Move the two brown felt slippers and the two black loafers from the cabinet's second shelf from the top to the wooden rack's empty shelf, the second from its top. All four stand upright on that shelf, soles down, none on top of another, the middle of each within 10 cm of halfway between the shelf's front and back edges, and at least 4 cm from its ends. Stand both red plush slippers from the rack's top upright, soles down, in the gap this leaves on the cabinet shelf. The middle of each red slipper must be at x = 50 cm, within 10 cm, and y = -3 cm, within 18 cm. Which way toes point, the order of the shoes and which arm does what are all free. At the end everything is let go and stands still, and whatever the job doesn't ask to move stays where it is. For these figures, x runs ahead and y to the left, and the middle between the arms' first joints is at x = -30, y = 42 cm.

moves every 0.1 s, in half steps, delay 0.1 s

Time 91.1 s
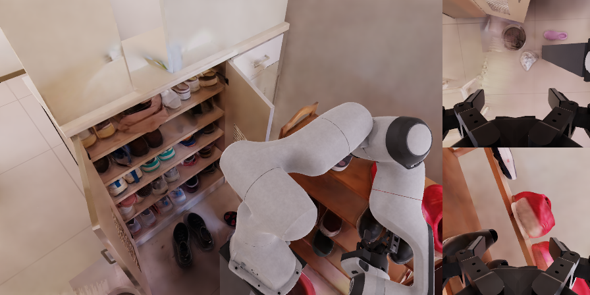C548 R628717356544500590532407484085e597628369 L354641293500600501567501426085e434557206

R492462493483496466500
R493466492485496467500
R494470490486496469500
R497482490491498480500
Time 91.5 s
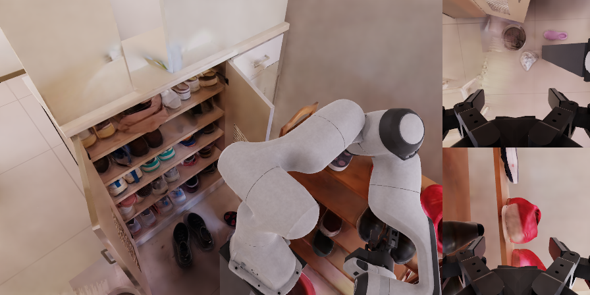C548 R626709354541500591508400496085e595628373 L354641293500600501567501426085e434557206

R500490496496498489500
R501496502499498494500
R498500501
hold
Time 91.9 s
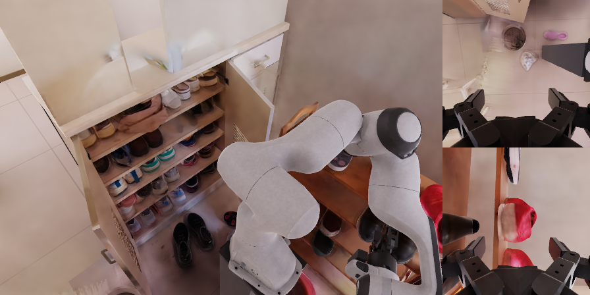C548 R626708353540500592500400499085e594629374 L354641293500600501567501426085e434557206

hold
hold
R512504528
R525506555500498500500
R525508559
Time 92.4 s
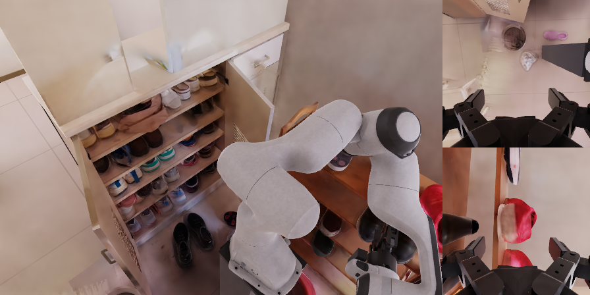C548 R627708356540499592500400499085e594628375 L354641293500600501567501426085e434557206

R523504551
R521502536
R520502539500500500500
R514502531
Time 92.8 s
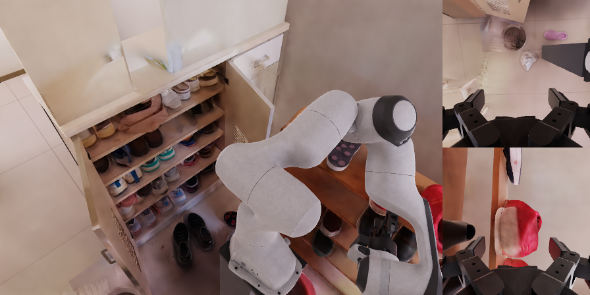C548 R632709366539499592500400499085e591623380 L354641293500600501567501426085e434557206

R509502516
R504500502500504500460
R503500501500502500460
R501500502500502500460
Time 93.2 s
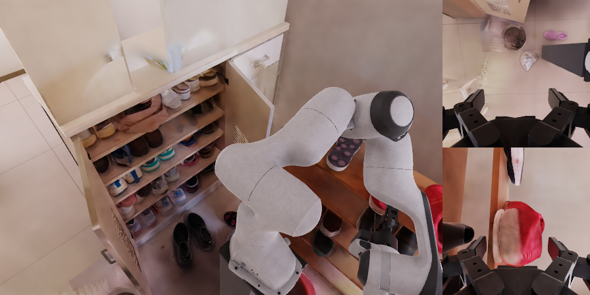C548 R633709369538500592500400500078e589621382 L354641293500600501567501426085e434557206

R501500502500500500460
R501500502500500500460
R501498502500500500460
R501498502500500500460
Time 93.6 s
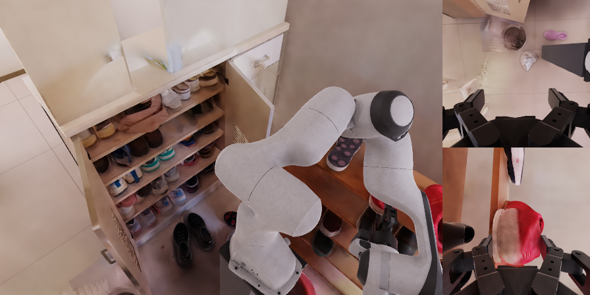C548 R633709369538500592500400500059e589621382 L354641293500600501567501426085e434557206

R501500502500500500460
hold
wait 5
R501486497
R499474494
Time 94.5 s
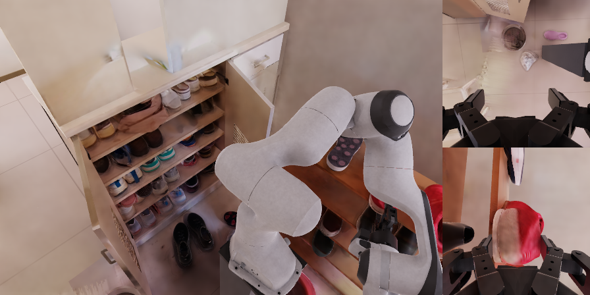C548 R633709370538500592500400500059e589620382 L354641293500600501567501426085e434557206

R496462493
R494460494
R496478500
R498492501
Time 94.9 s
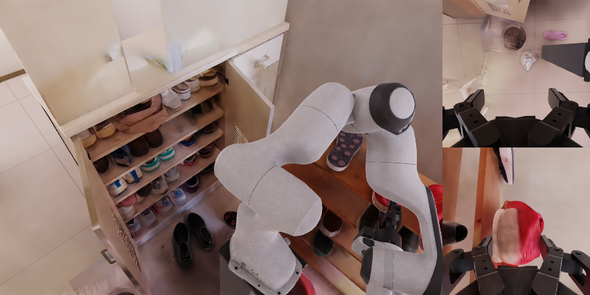C548 R633702368539500592500400500059e588617382 L354641293500600501567501426085e434557206

hold
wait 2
R469478502501486502490
R440452505501472502490
R416436507499462498490
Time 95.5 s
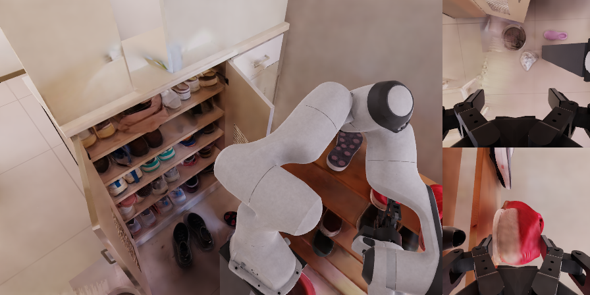C548 R629699369533500595501400500059e587617384 L354641293500600501567501426085e434557206

R411440510499462498490
R416458511500464500490
R429468509500470500490
R434478506500472500490
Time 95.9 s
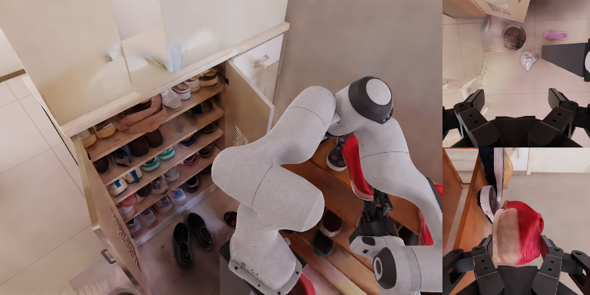C548 R612688371507500600500400500059e582625391 L354641293500600501567501426085e434557206

R431478508500472500490
R429486509499470498490e481528518
R429488509499470498490e483512514
R432490510500470500490
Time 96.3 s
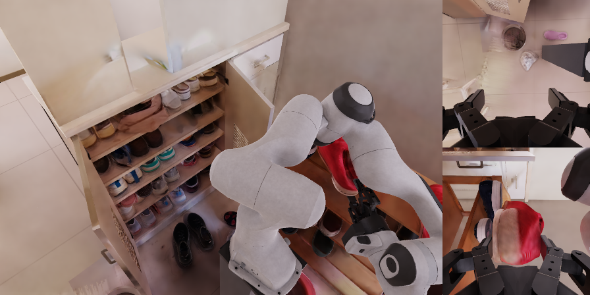C548 R598685373487500599500400500059e577634396 L354641293500600501567501426085e434557206

R432494510500472500490
R424502516500472500490e475488521
R426506520500472500490e479450519
R435504519502474499490
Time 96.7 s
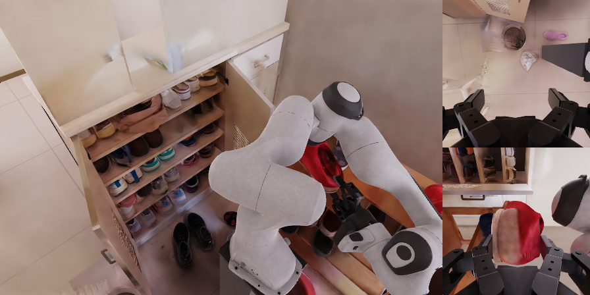C548 R581685376464500593500400500059e571635401 L354641293500600501567501426085e434557206

R438508520500478500490
R429518525500478500490e461476525
R429518529500478500490e458464524
R440512532502482499490
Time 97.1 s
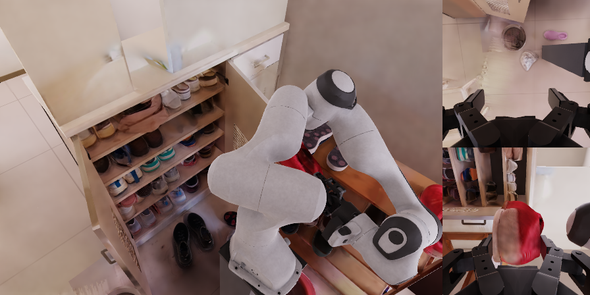C548 R570688380450500587500400500059e565629405 L354641293500600501567501426085e434557206

R447516533500488500490
R442524536500488500490
R440524540499488498490
R446522543499490498490
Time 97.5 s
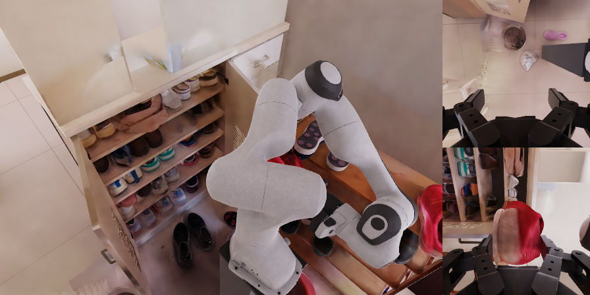C548 R558691387441500581500400500059e555625409 L354641293500600501567501426085e434557206

R451520542498492501490e449474516
R451522542500494500490e453472511
R452522544500496500490
R452522544498496501490
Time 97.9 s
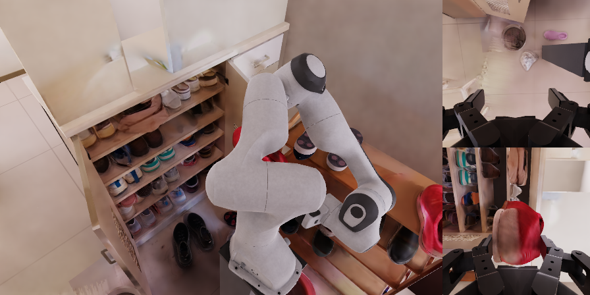C548 R547696397436500577500400500059e543620413 L354641293500600501567501426085e434557206

R448522546
R449520548
R453520546
R453522546
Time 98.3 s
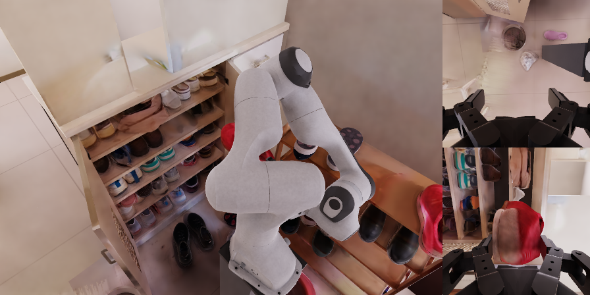C548 R536700406435500576500400500059e533616415 L354641293500600501567501426085e434557206

R455524549
R455522549500498500490
R454522548
R456524548
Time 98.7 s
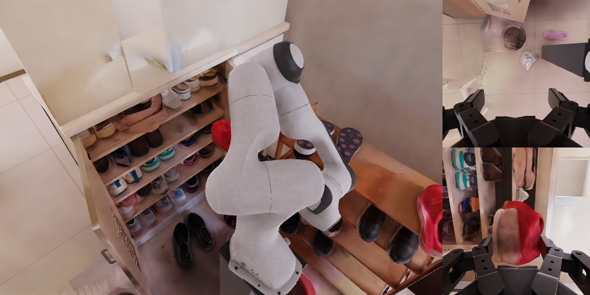C548 R528704415434500575500400500059e527611414 L354641293500600501567501426085e434557206

R456524548
R456524548
R455524549
R455526547
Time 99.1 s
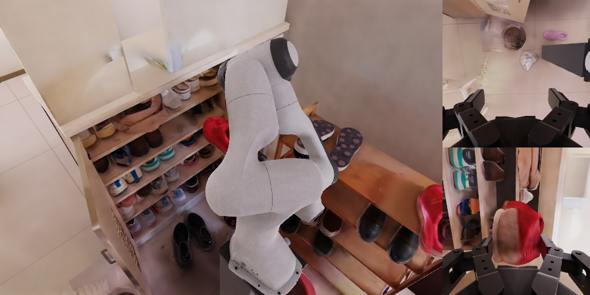C548 R518709425434500575500400500059e521607413 L354641293500600501567501426085e434557206

R453526546
R453526546
R453524546
R451524542
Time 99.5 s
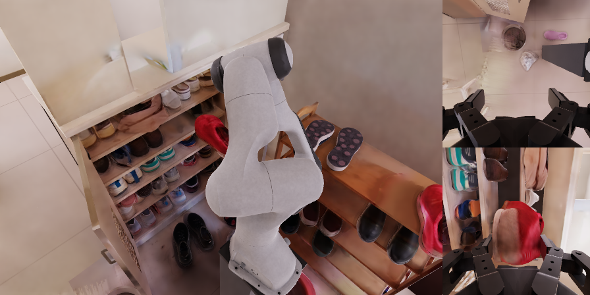C548 R508715434434500575500400500059e517606413 L354641293500600501567501426085e434557206

R450524541
R449524539
R448522542499502498490
R445522541
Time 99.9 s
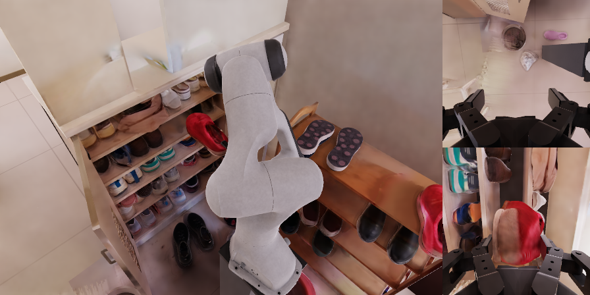C548 R498719443434500575500400500059e513606412 L354641293500600501567501426085e434557206

R446520538500504500490
R447522540
R451524542498504501490
R451526542
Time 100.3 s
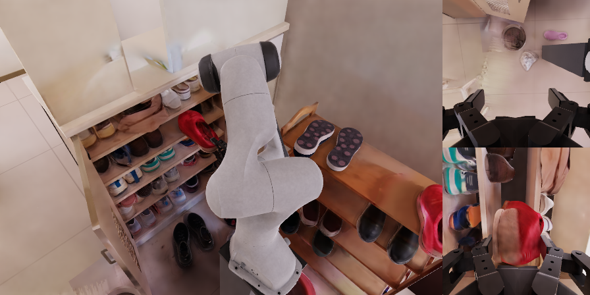C548 R486724452436500577500400500059e509606412 L354641293500600501567501426085e434557206

R454524548
R459526549500502500490
R464526553
R465526555e511518507
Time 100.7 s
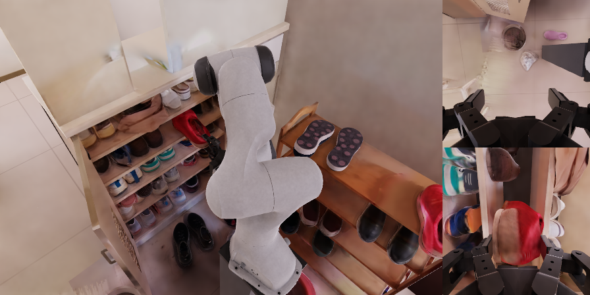C548 R476729462437500577500400500059e508609412 L354641293500600501567501426085e434557206

R470524559500502500490e519518510
R477522564
R477522560
R470520559
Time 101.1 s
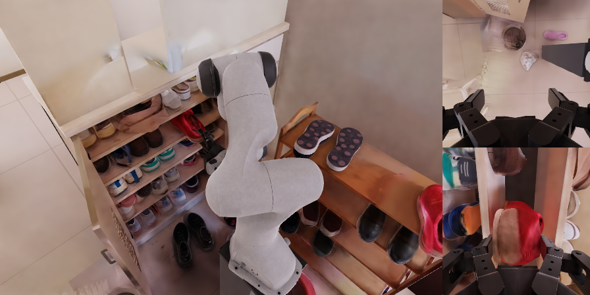C548 R472732473437500578500400499059e509613414 L354641293500600501567501426085e434557206

R470516557e513520506
R482512536e525512507
R490510527
R488508523
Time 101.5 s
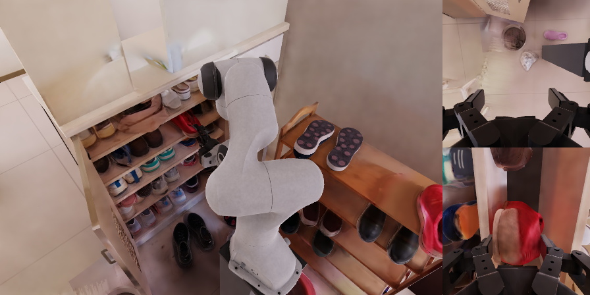C548 R467735483438500578500400500059e510616414 L354641293500600501567501426085e434557206

R476508526
R479508524e514510504
R488508516e524510505
R496504514
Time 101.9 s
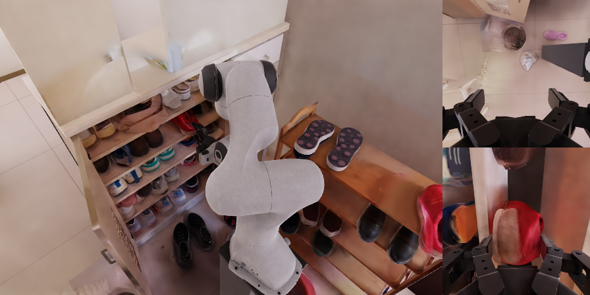C548 R463736488437500578500400500059e511618415 L354641293500600501567501426085e434557206

R494508510
R491512508
R491516508e514516504
R494510506e521512504
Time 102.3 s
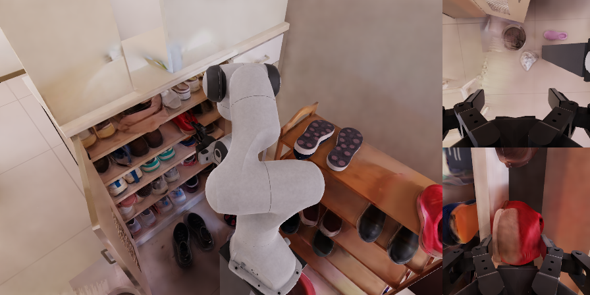C548 R462738490437500578500400500059e514621416 L354641293500600501567501426085e434557206

R501504502500500500527
R502502496500500500527
R500502496500502500527
R498502497499502498520
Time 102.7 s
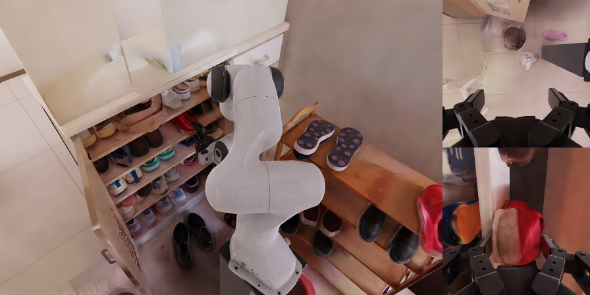C548 R462739490437500578500400500069e516622416 L354641293500600501567501426085e434557206

R499502498499500498512
hold
hold
hold
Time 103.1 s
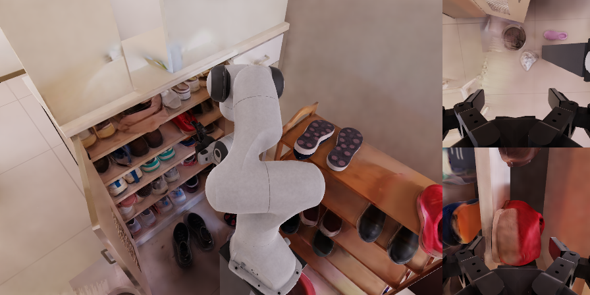C548 R462739490438500578500400500085e516621416 L354641293500600501567501426085e434557206

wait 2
R504504470491502508500
R510506441482506517500
R511504443486506512500
R504502451484508516500
R492508454476508523500e536500502
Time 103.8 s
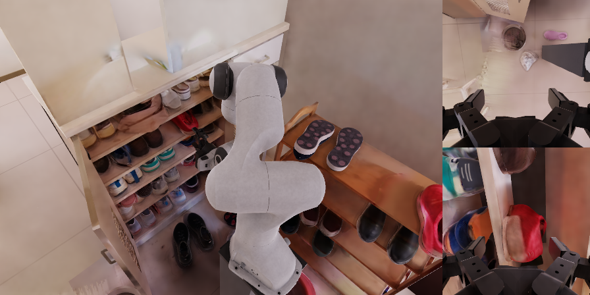C548 R464740480440503580509401511085e518620416 L354641293500600501567501426085e434557206

R482510441474510527500e542506501
R488510444476510526500
R488510456477510527500
R479508459477508527500
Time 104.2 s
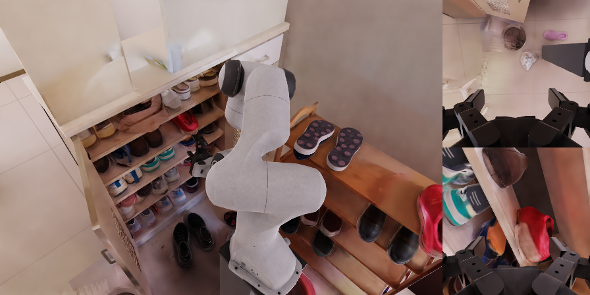C548 R461743469443508582529409528085e524621416 L354641293500600501567501426085e434557206

R474506464477510527500
R479504468477508527500e543518498
R477502476477508527500e547520498
R477498484476506530500
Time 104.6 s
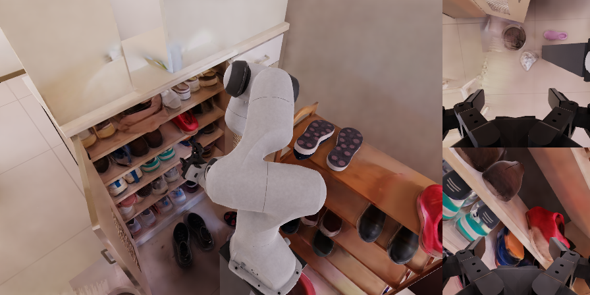C548 R455744461446511583549423542085e528623416 L354641293500600501567501426085e434557206

R470494492478504529500
R461490497478502529500
R460486507479500531500
R463486512479500531500e532512495
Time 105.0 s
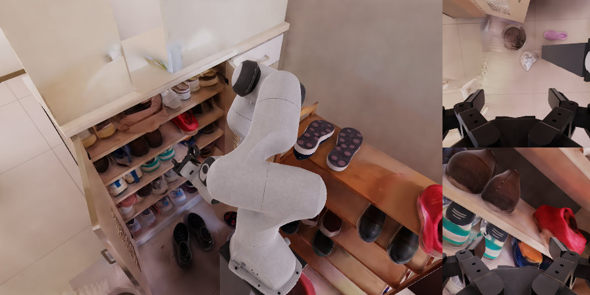C548 R447742459444514582566448554085e534625416 L354641293500600501567501426085e434557206

R465484516479498531500e533514497
R464484514478500529500
R478488510487500517500
R475492505488500516500
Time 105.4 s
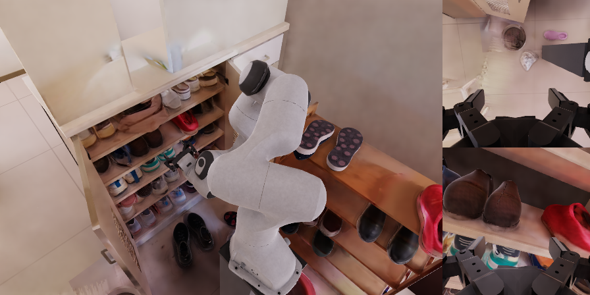C548 R442739461441514580574468560085e537627415 L354641293500600501567501426085e434557206

R479494503486500520500
R475492505487500517500
R483494503488500516500
R487496498489502513500
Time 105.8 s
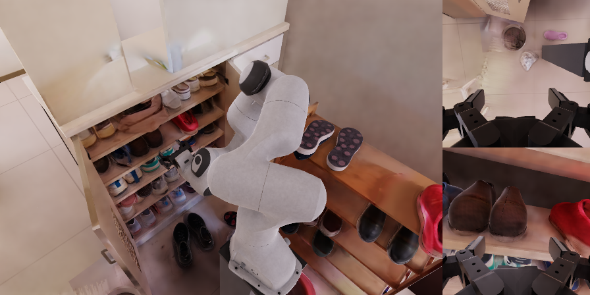C548 R436737461439514578576486563085e537628415 L354641293500600501567501426085e434557206

R488498495491502512500
R486496496491502512500e519520496
R490496499493502508500e519516496
R496498500495502507500
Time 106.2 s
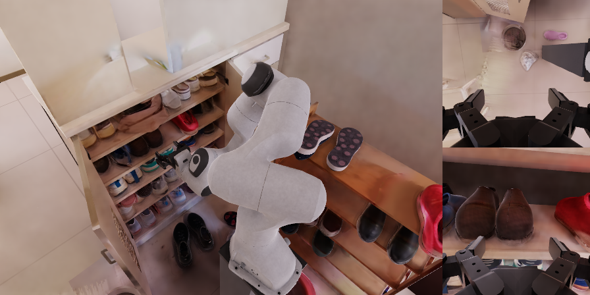C548 R434737460438515577578496563085e539629415 L354641293500600501567501426085e434557206

R495498499495502507500
R495498499
hold
R502498503
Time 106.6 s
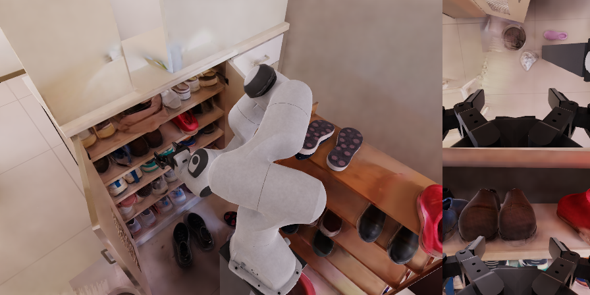C548 R433737459438514577578500563085e540631415 L354641293500600501567501426085e434557206

R500498504
hold
hold
hold
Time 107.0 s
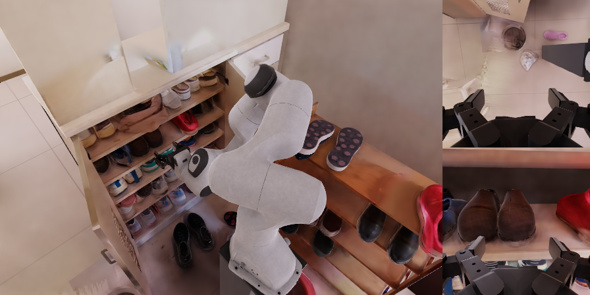C548 R433737459438514577578500562085e540631415 L354641293500600501567501426085e434557206

hold
hold
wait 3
R483508522500502500490
R463514544500504500490
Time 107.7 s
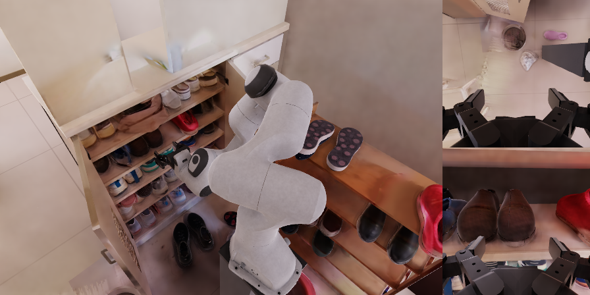C548 R433737460439514578579500562084e540632415 L354641293500600501567501426085e434557206

R457516546500502500493
R461510536
R473504534
R477502536
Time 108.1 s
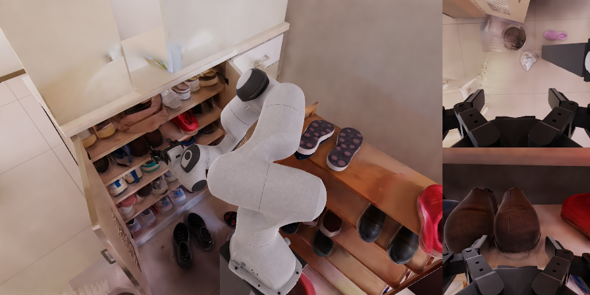C548 R426739468440514578579500561075e534635416 L354641293500600501567501426085e434557206

R476504530
R483504514
R492502507
R507500508500496500500
